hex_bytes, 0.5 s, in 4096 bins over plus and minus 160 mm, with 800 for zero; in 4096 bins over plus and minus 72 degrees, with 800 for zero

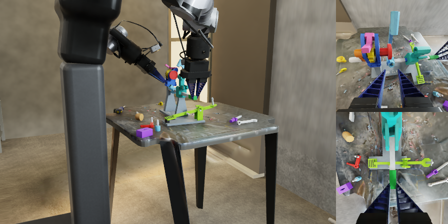R 104 203 1194, -8 96 25, 93 -1 36, 16. L -20 163 1381, 78 62 9, 23 -15 -96, 35. Camera 325, 0 22 98, 100 0 0

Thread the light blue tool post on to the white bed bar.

800800800800800800FFF80581581693A76182EA80
